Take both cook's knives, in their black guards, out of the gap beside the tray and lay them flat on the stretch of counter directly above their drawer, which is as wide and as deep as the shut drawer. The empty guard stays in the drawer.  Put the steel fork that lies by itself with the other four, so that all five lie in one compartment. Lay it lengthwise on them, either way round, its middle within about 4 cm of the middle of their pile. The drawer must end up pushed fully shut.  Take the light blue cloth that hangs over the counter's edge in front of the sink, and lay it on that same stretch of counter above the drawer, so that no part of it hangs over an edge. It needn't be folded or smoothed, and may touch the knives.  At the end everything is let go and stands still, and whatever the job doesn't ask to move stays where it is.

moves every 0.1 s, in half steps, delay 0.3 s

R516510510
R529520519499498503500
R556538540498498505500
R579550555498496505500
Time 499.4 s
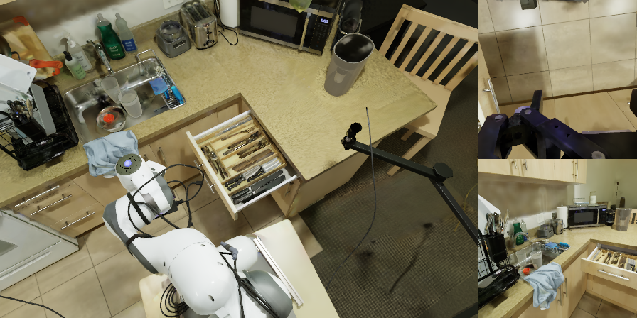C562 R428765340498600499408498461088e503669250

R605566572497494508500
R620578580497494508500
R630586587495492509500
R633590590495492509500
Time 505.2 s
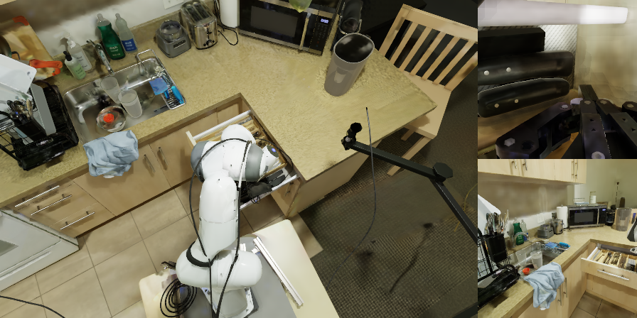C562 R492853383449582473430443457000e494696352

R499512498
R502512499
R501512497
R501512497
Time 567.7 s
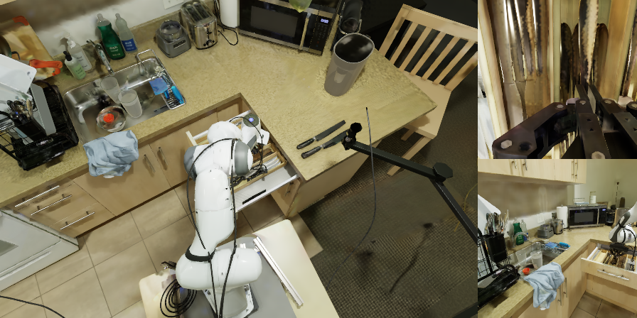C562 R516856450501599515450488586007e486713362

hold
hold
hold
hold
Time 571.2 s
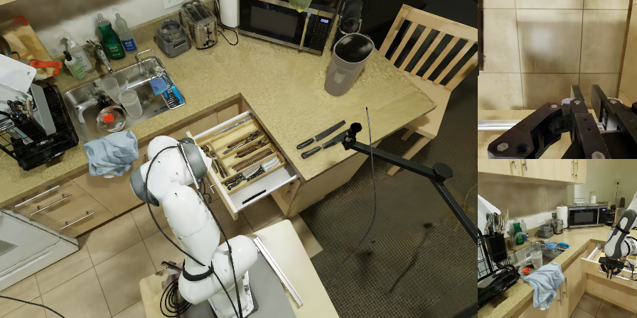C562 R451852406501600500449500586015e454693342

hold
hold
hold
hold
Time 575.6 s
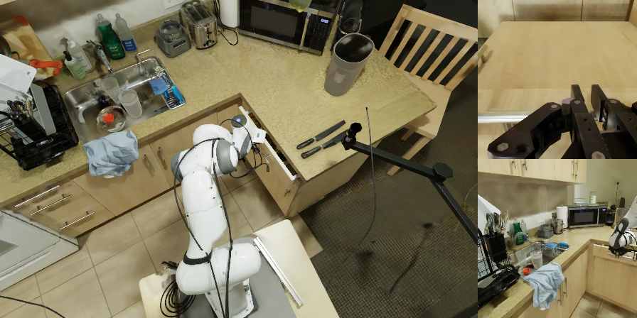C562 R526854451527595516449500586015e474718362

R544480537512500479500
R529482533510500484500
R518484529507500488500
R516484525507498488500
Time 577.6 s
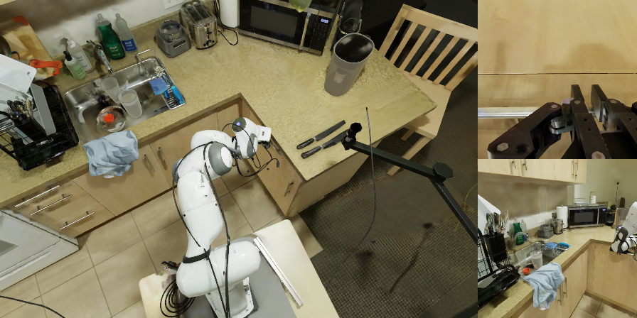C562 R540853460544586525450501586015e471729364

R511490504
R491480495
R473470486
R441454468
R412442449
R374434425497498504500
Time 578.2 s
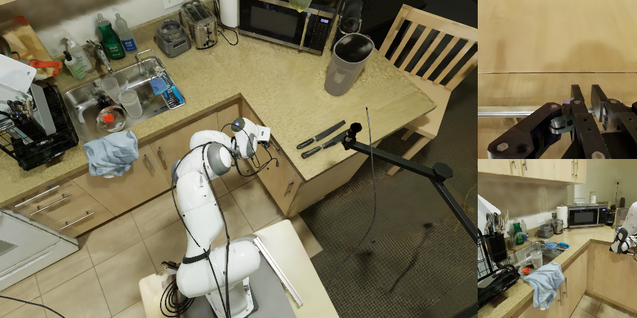C562 R540852460545585526449501586015e468728363

R345434406493496508500
R327440396489480510500
R319442393485464510500
R320446395483452510540
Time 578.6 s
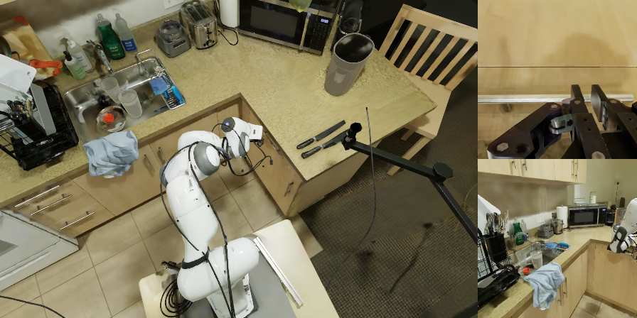C562 R526842459547583530447499585015e458721358

R323448398480444509540
R322448401480442509540
R318448405478440510540
R314448407478438510534
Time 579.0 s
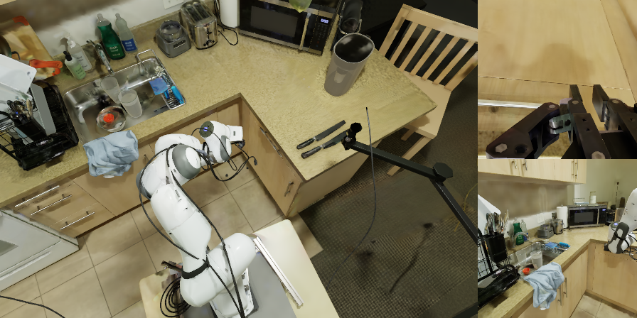C562 R503834452541584536433501575023e448709349

R313448409480436509525
R316446410479436508516
R318446409481436507508
R318446411481436507500
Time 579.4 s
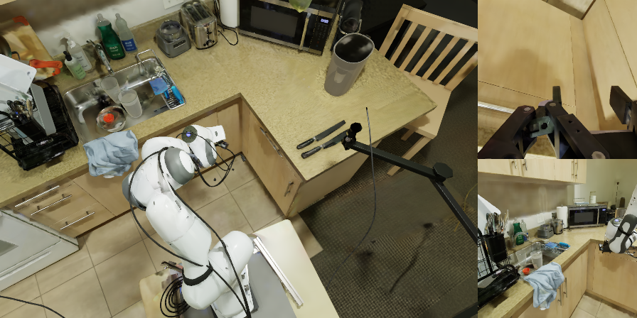C562 R477826445529587541415503552058e445696338

R320446410480436505500
R324448413479434503500
R325448415479434503500
R325452421479434503500
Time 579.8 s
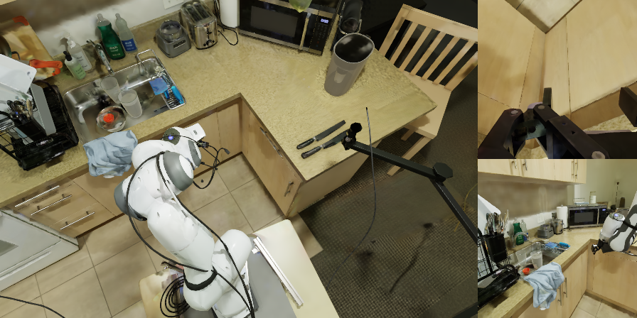C562 R446817437512589544402503519070e447685329

R325454430479434503500
R325458448482438500500
R326462459484444499500
R322470469488456497500
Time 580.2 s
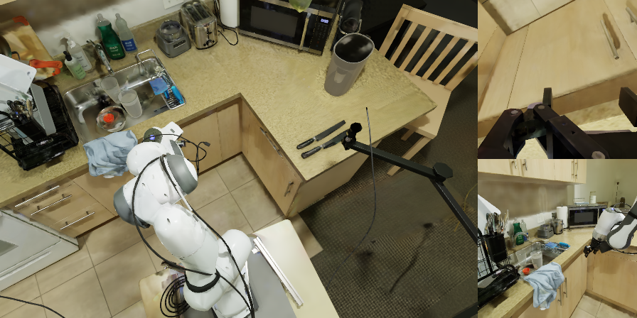C562 R422811430498591541400502492070e450679324

R317480474490464498500
R313492485492472497500
R310506491493474494500
R312516501493478494500
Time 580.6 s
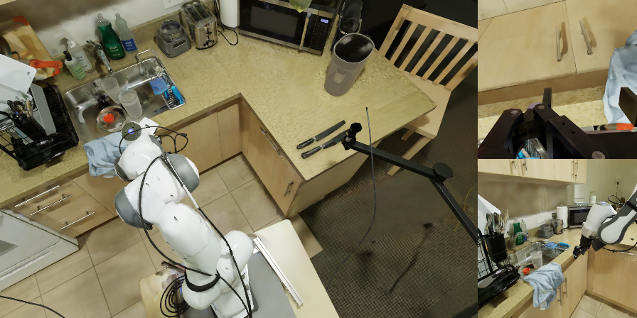C562 R396804426488593535405500468070e450679323

R316520505494480496500
R340522507494484496500
R359522507494486496500
R391520503494490496500
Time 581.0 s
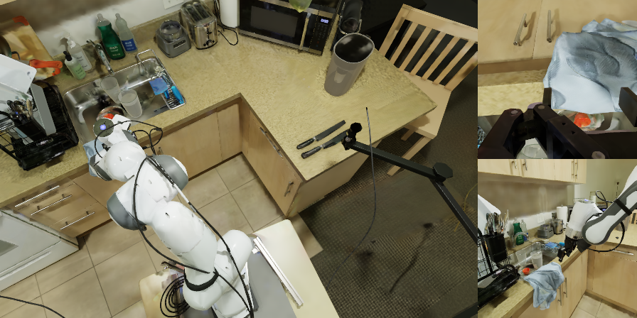C562 R369801426484593533410500457070e443685325

R413516499494492496500
R437514494494494496500
R453512489494496496500
R468512484492496497500
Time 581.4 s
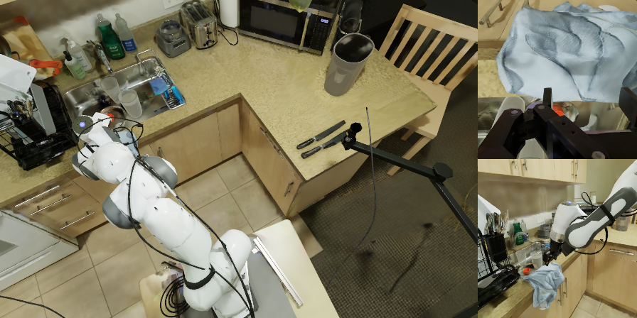C562 R350802429483593532413501451070e435696328

R477510480492496497500
R483510477492496497500
R485510474492496497500
R487510473492498497500
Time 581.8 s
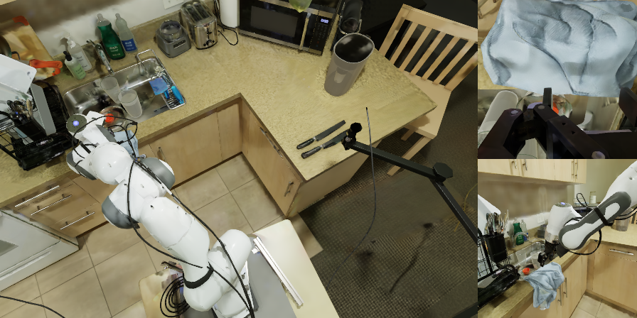C562 R346802430483593533413501451070e433699330

R487510473492498497500
R488508479493498499500
R491504486
R497502495
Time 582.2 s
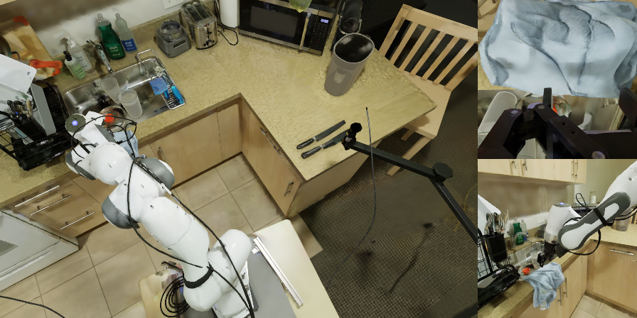C562 R345803429483593532413501450070e432700330

hold
hold
hold
hold
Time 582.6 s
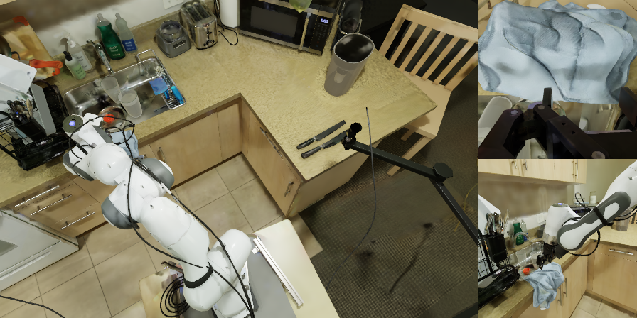C562 R344803427483594529414501450070e432700330

hold
hold
hold
hold
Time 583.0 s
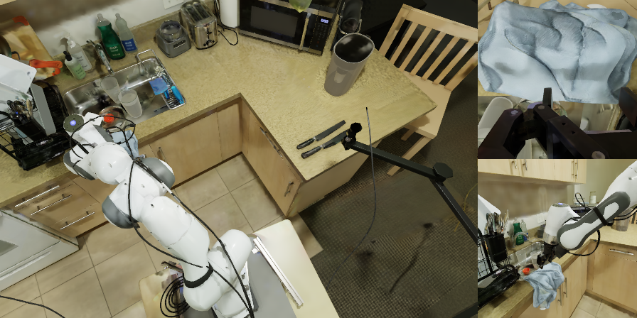C562 R344804427483594529413500450070e432701330

hold
R494518505
R488536512
R483556519
R476568525
R472572529
R471570532
R472558529
R476544525
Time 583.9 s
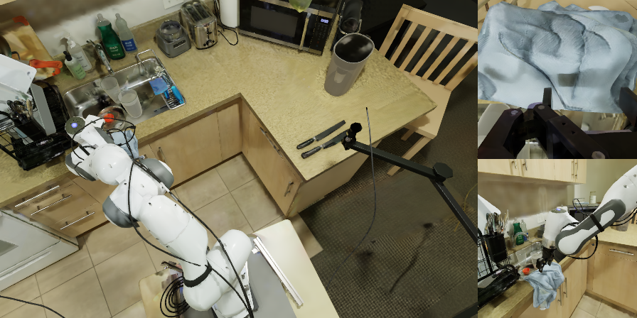C562 R343811429484594529414501450070e430706332

R481534520
R483528515
R486526513
R487526510
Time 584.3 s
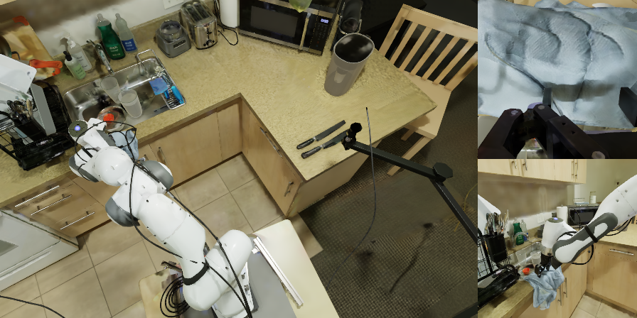C562 R340820432484594529414501449070e428715335

R488522508
R490520507
R491512504501500502460
R491504504499500503460
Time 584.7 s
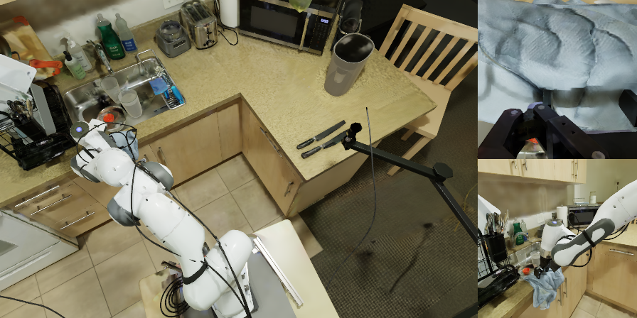C562 R339824433484594529414501449070e427720336

R492502502499500503460
R497506499498500501460
R499508498498500501460
R499510498498500501461
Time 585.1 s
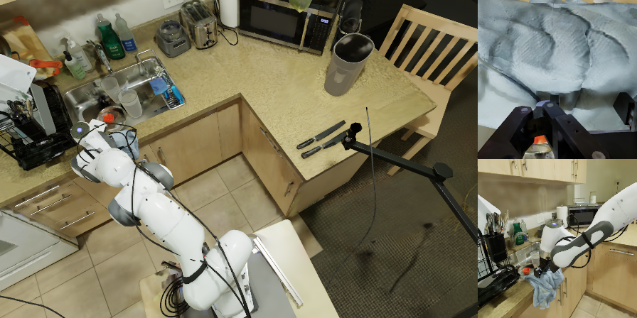C562 R338824434483594530414501449048e427722337

R501512497498500501470
R501512497500500500480
R500512496499500498489
R500512496499500498494
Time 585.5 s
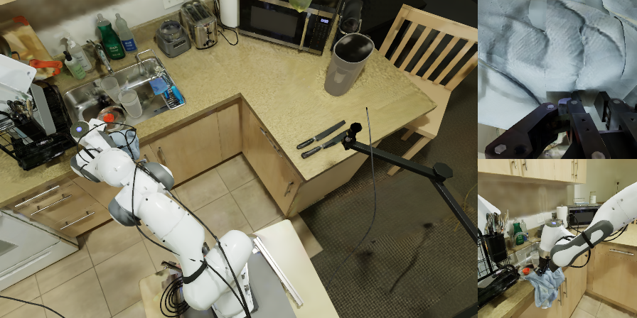C562 R338824435483594530414500450016e427722337

R500512496499500498494
R502512495499500498494
R502512495
R502512495
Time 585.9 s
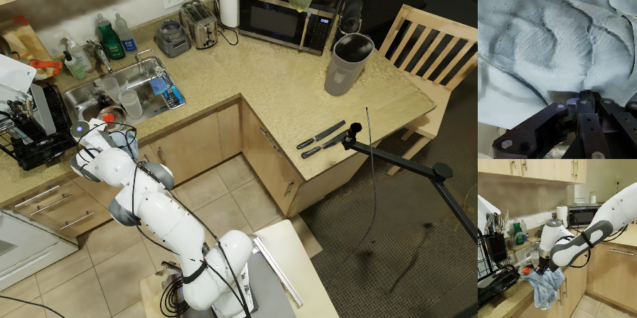C562 R338824435483594530414500450006e427722337

R502512495
R502512495
R503490492
R504466489
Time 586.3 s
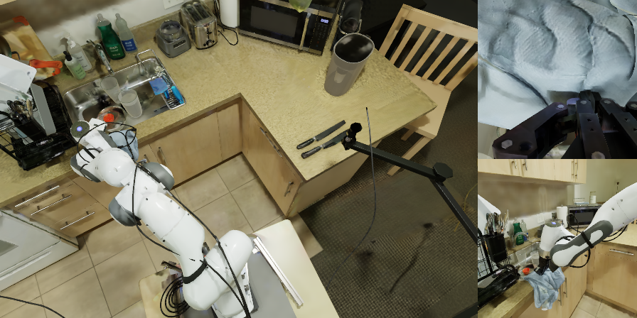C562 R338824435483594530414500450006e427722337

R508440485
R512414479
R521392466
R532380451
R555374430
R573372412
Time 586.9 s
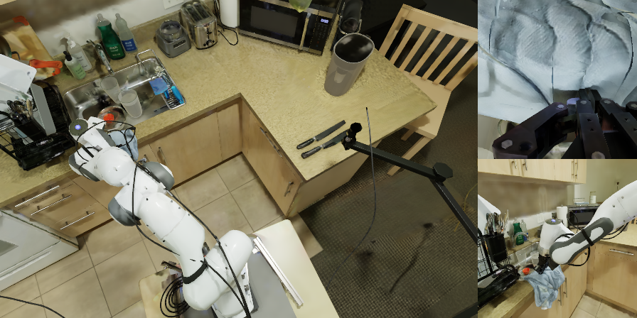C562 R337818435482594530413500450006e428717336

R598374407
R616376409
R646380431
R672384447
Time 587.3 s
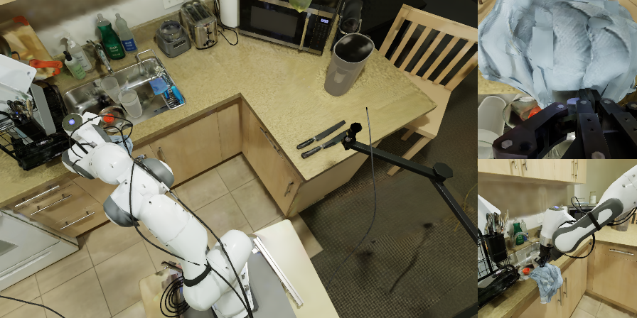C562 R341803427482594528413498450006e433702331

R692390466
R704396478
R707398484
R703400485
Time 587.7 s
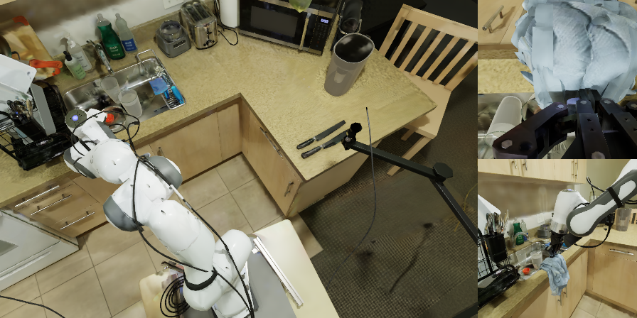C562 R359788422484595528413500450006e444684323

R699406485
R694410485
R693420486
R692428489
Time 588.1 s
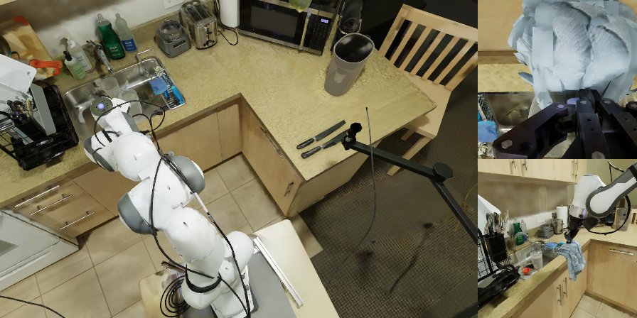C562 R387775425485595529413501450006e459671316

R692438493
R691448498
R689460506
R687468511
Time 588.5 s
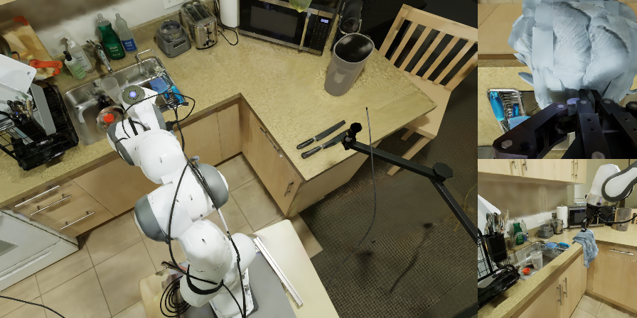C562 R415765429485594529413501450006e472665310

R685476516
R682480520
R679484523
R677482527
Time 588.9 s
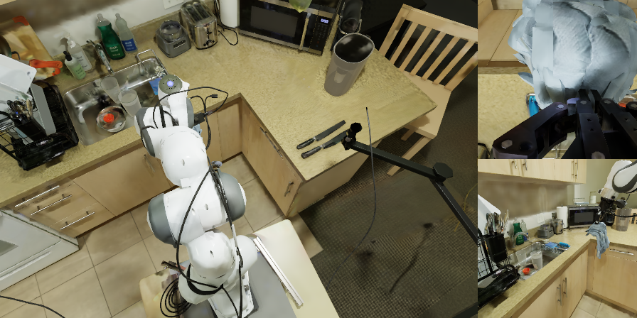C562 R441760434485594529413501450006e479662306

R676480534
R675482543
R676486549
R678488553
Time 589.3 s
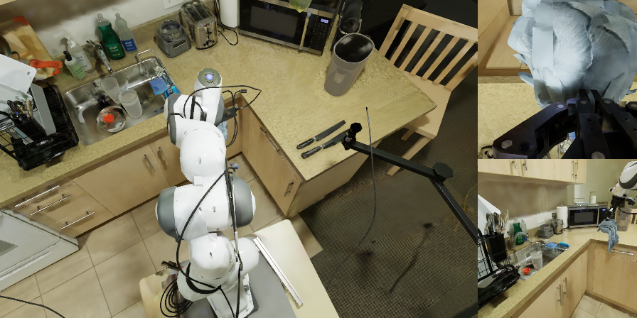C562 R469759439484594529413501450006e484662307

R678490557
R679492561
R676494567
R674496572
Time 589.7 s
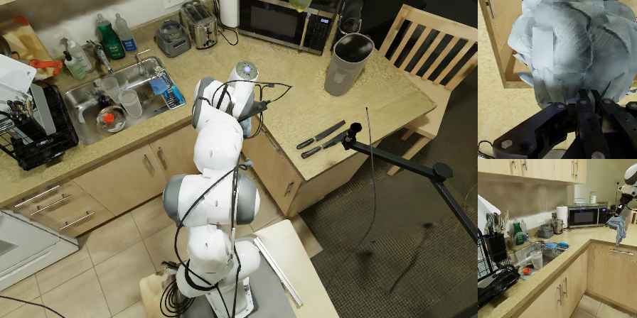C562 R496757445483594529414500450006e487664313

R664498575506500493494
R658498576509498487494
R649500576513498481494
R642498576515498480494
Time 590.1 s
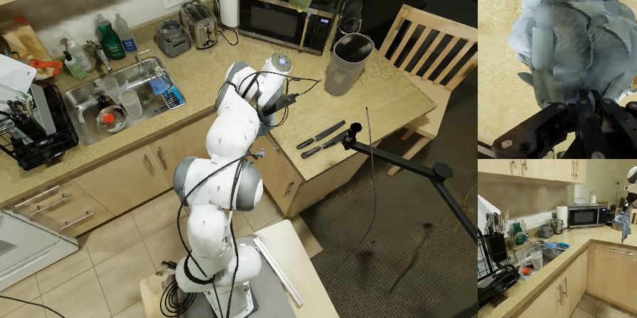C562 R522757453483594529414500450006e490670325

R642496579517500479494
R644496584518500478494
R646498588518502478494
R647498590520502477494
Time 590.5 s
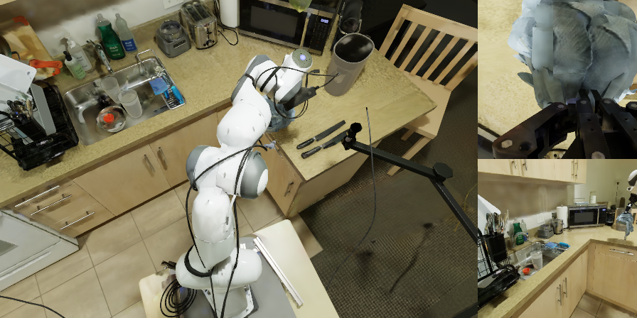C562 R546759464490593534415510448006e496680338

R648496592520500477494
R648496593520500477494
R627512586520500477494
R608528577519502480494
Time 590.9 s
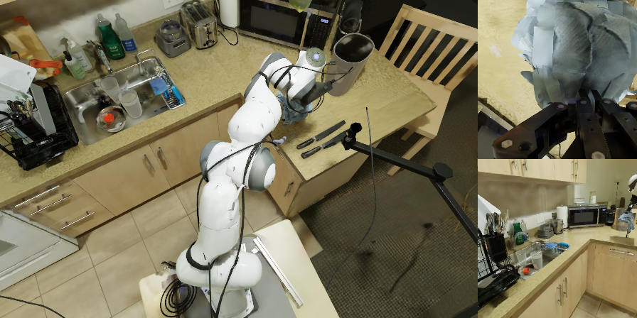C562 R563761473498592540417521449006e502689346

R568552563516502483494
R537564551515502486494
R519570540515502489494
R511570532515502490494
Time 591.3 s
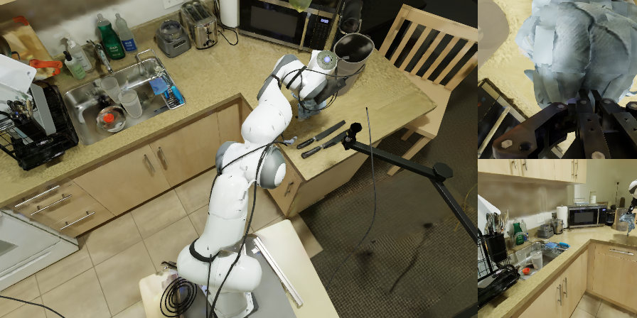C562 R581769483506588546419532450006e510703353

R511570523514504491494
R513572518514504491494
R511572515514504491494
R510574513512504492494
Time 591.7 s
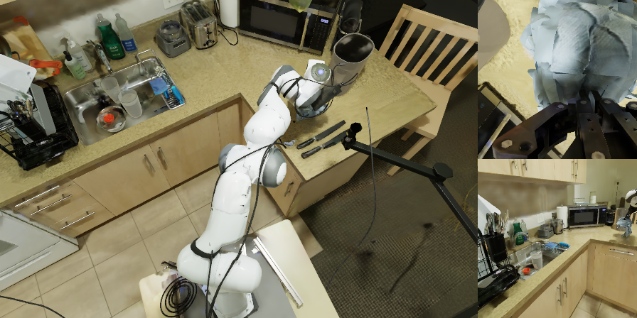C562 R581782488508586550421536451006e512711357

R510574513512504492494
R511574515512502492494
R512570516513502490494
R511566519513502490494
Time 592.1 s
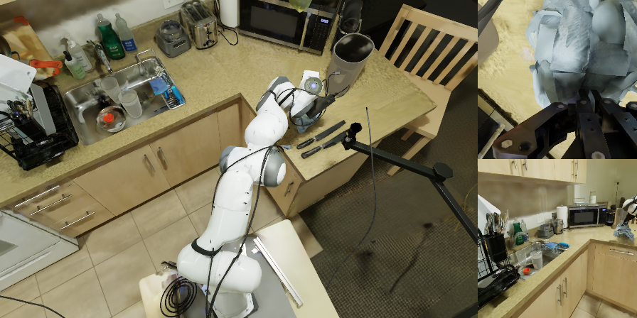C562 R580800490511584553421540453006e512720359

R512550521514502491494
R512536521512502492494
R516514519510502493494
R515502517508502494494
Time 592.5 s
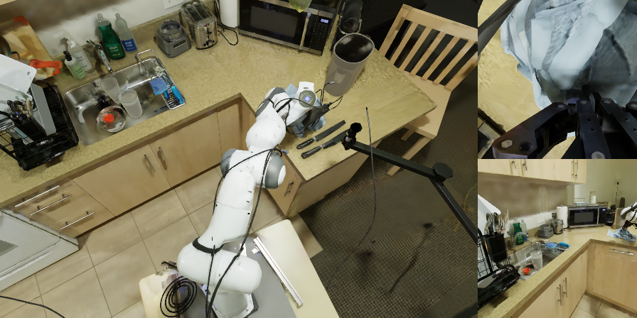C562 R579815491512582556421542455006e513727361

R509498514506500495524
R507494510505500496524
R506492508505500496523
R508486507505500496514
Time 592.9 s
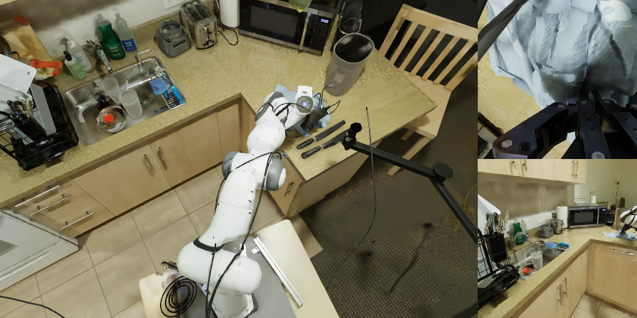C562 R580818492514581558422545456006e514732361

R509480509506502495505
R511478508506502495500
R508480507505502496500
R506486504
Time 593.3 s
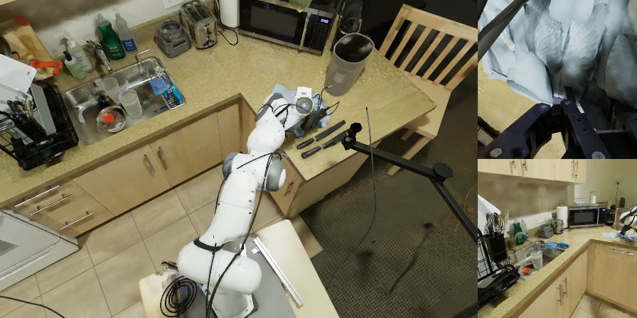C562 R580820492514581558422545456030e514733361

R504490503
R502494499
hold
hold
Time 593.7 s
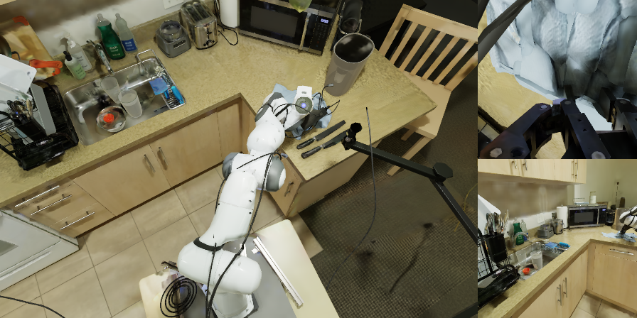C562 R581818494516579559422547458030e514734361

hold
hold
R497478488
R495456480
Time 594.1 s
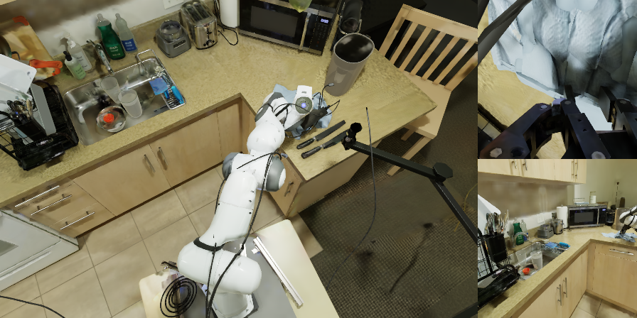C562 R581817494516579560422547458030e514733361

R492432469
R485416459
R474410450
R466410443
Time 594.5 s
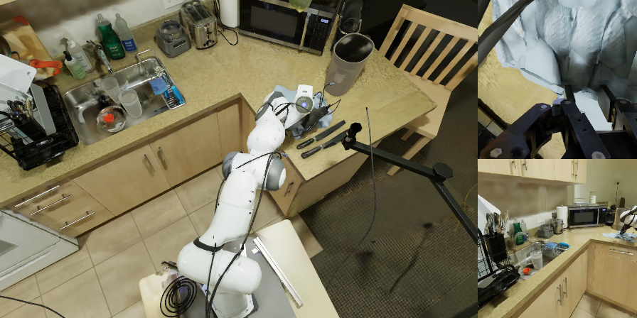C562 R582814493517578560423548459030e514731361

R453418434495498504500
R443426427494498505500
R416440411486500509500
R392450398482500513500
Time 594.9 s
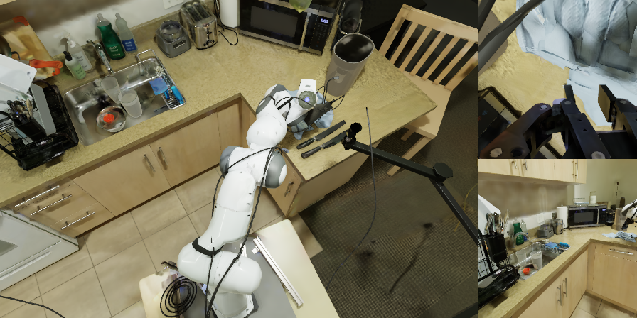C562 R581799489517577561423549459030e511715358

R362460382476500516500
R345464365471502518500
R337466352470504521500
R336464345468506522500
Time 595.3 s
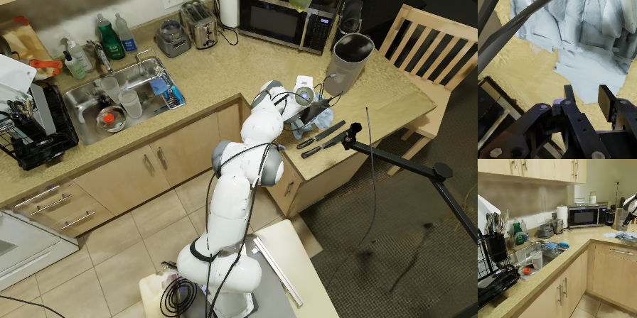C562 R572790483514580559422545457030e506701353

R336464341468506522500
R340464341468506522500
R341464343470506521500
R345462346472506520500
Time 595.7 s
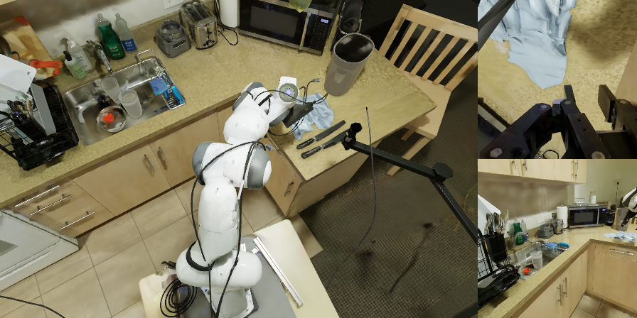C562 R545784466505588548418531451030e495682340

R349462350472506520500
R354462355474506519500
R374466369475506518500
R393470382478506515500
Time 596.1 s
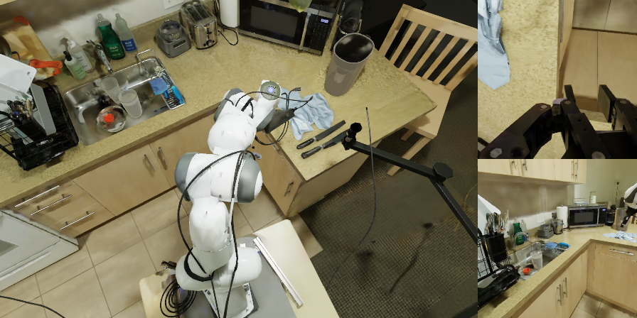C562 R521779449497593536416517448030e489670325

R424478405483506510500
R443484423486506509500
R464490442489506505500
R475494457490506502500
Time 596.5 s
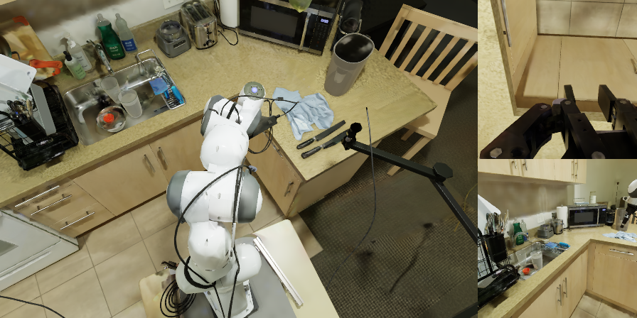C562 R502774434489596527415505448030e488664312

R487496468492504502500
R493498477494504501500
R500498480495504498500
R500500480495504498500
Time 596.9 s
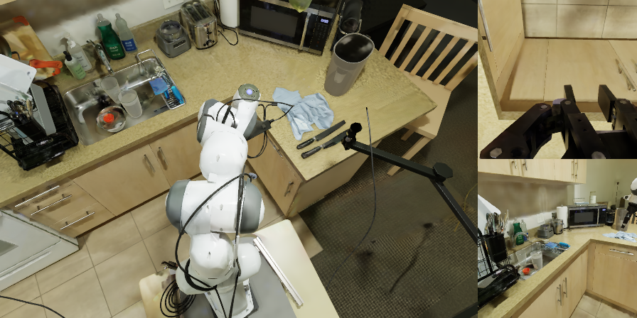C562 R497772429486596524415501448030e488662307

R500498482495504498500
R499498483496504500500
R498498486
R499498489
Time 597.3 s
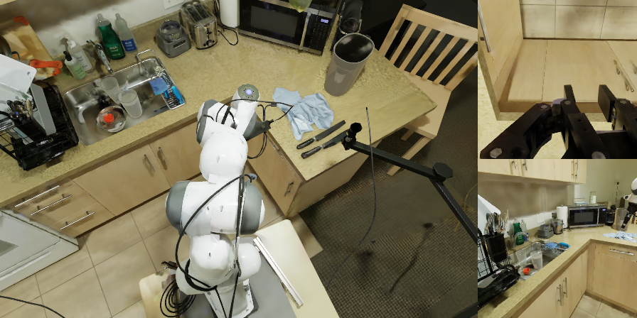C562 R497772429486596524415501448030e489662306

R501498493
hold
hold
hold
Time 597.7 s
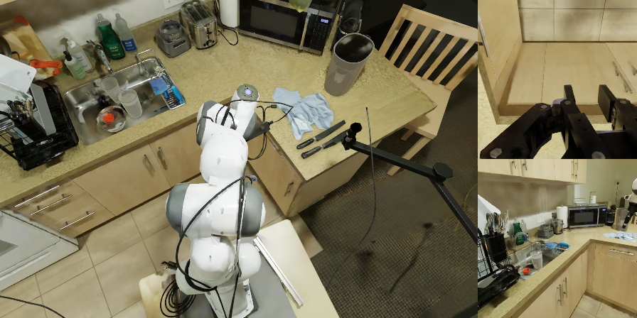C562 R497772427487597523414500449030e489662305

hold
hold
hold
hold
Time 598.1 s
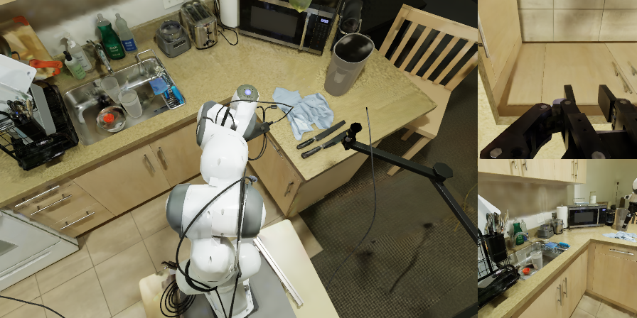C562 R497772426487597522414500449030e489662305

hold
hold
hold
hold
